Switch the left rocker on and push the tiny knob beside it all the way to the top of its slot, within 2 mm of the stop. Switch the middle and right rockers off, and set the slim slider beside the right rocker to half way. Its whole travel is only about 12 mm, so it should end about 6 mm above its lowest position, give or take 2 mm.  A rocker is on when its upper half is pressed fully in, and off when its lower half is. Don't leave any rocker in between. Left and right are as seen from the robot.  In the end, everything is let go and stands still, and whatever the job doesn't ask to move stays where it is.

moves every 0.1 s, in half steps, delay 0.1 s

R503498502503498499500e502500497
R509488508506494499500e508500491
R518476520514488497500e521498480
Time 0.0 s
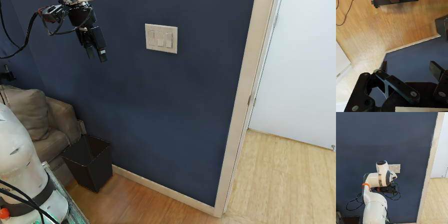C534 R440562416516599498433512573089e368502314

R531460533522482496500e537498467
R544444542531474494500e554496456
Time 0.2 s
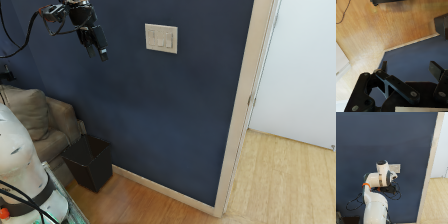C534 R441561417516599502432510572089e369502313

R556430550536468493500e569498448
R566420556540464491500e584498443
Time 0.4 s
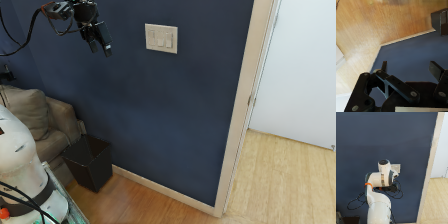C534 R445557421517598510428505569089e373502310

R574416562543462490500e599500443
R581418566546460490500e611502447
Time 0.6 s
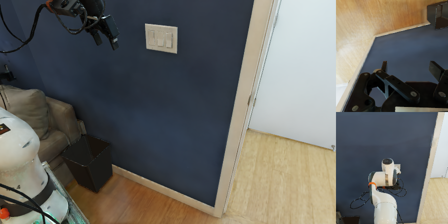C534 R450552425518596522422500563089e378502306

R587422571547460488500e622506452
R595432574548460486500e631508460
